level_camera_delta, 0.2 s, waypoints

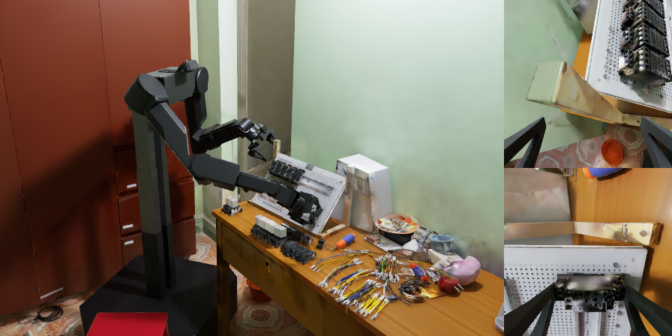R 236 793 1654, 67 62 41, -49 78 -38, 69. L 86 669 2044, 73 62 -29, -61 39 -69, 99. Camera 874, 0 34 94, 100 0 0

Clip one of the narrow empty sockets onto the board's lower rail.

R499504503500500502526
